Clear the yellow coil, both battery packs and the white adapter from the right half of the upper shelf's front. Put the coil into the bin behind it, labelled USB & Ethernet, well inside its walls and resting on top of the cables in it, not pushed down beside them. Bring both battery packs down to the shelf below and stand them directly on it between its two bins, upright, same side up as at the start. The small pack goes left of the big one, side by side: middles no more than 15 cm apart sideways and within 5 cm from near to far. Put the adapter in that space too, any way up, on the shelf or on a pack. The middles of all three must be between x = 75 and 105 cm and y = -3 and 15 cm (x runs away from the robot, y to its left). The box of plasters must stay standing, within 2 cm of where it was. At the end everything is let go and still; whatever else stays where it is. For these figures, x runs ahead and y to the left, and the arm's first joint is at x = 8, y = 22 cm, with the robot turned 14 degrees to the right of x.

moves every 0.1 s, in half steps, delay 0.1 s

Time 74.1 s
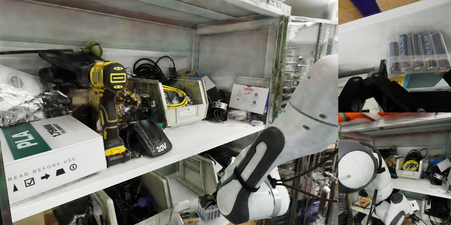C512 R540626434476581553409500459074e587499332

R500508500
R501504497
R502500495
R504498494
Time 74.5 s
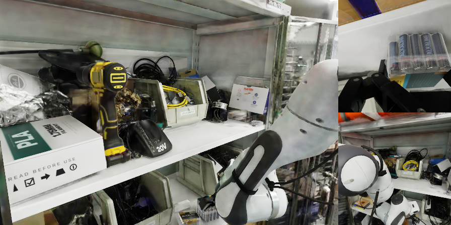C512 R540627434476581553409500459074e587501333

R504496494
R504496494
R504496494
R504496494
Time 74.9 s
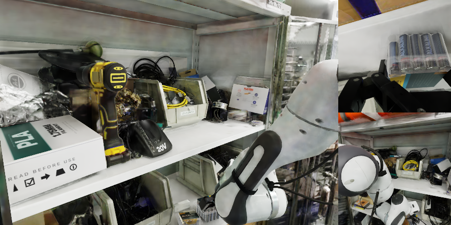C512 R540628434476582552409500458074e587501333

R504494494
R504494494
R504494494
R502494495
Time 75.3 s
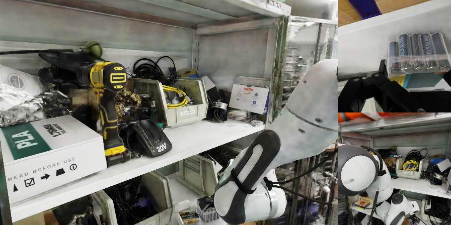C512 R540627434477582552409501458074e587501333

R502496495
R502498495
R504500494
R504500494
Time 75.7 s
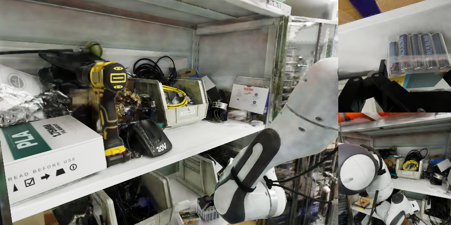C512 R540627434477582552409501458074e587500333

R502500495
hold
hold
hold
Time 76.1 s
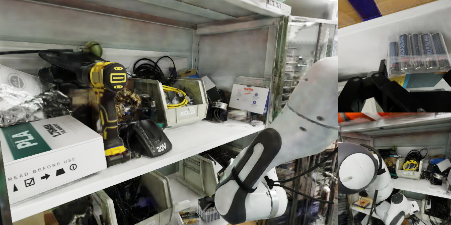C512 R541627433477582552409501458074e587500333

hold
hold
R499500503503500501514
R499498503503500501514
R499498503503500501514
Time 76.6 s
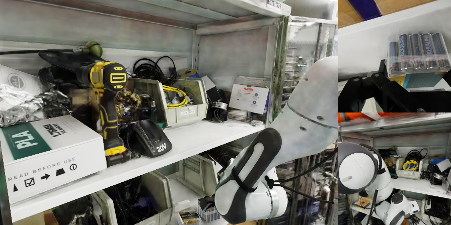C512 R541627433477582552409501458077e587500332

R500502500500498500509
R507494481
R513482467
R527452436
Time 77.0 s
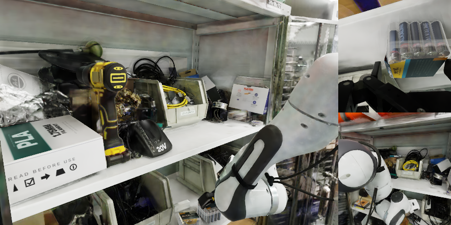C512 R541624434476581553409501458088e588496331

R538422411
R549410384496500500500
R558408364493500499500
R558416360493500499500
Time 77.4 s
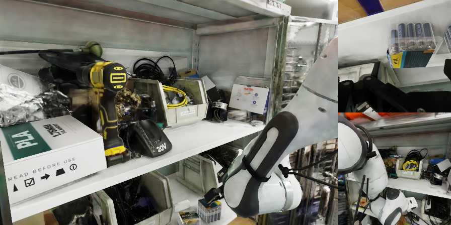C512 R546612423477581553409501458088e591485323

R558424364494502501500
R542450401
R525472435
R511490468
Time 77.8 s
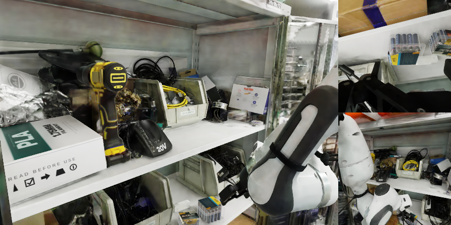C512 R552602408477583552409502458088e596473313

R503502488
R498508496
R497510499
R496508502
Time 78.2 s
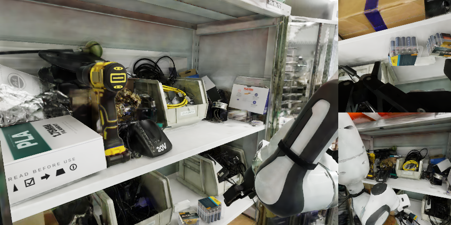C512 R553602406477583551409501458088e598471311

R497508504
R495506504
R497506504
R495506504
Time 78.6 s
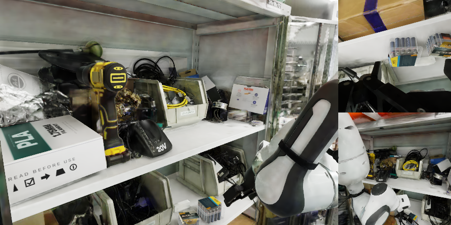C512 R553602406477583551409500459088e598471311

R496504506
R498502505
R496500506
R498498505
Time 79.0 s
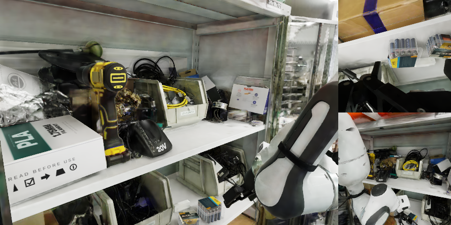C512 R553603406477583551409500459088e598471311

R498498505
hold
hold
hold
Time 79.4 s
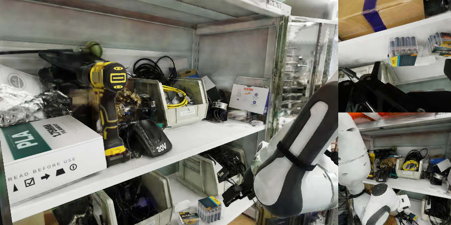C512 R553602406477583551409500459088e598471312

hold
hold
hold
hold
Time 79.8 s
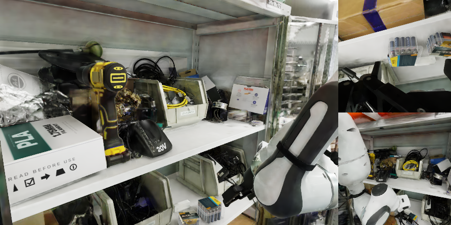C512 R553602406477583551409500459088e598471312

hold
hold
hold
hold
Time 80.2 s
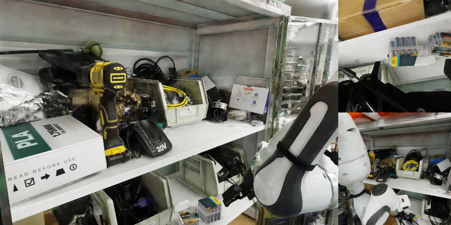C512 R553602406477583551409500459088e598471312

hold
hold
hold
hold
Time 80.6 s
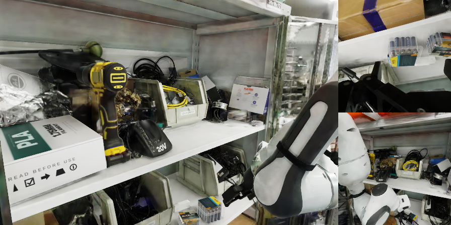C512 R553602406477583551409500459088e598471312

done
